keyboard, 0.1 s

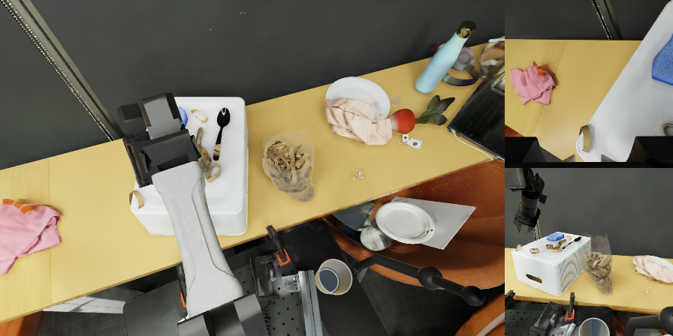R -229 574 265, -64 71 29, 72 43 55, 29. Camera 827, 0 89 45, 100 0 0

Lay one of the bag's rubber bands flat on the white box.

> a1 f1 s1 x1
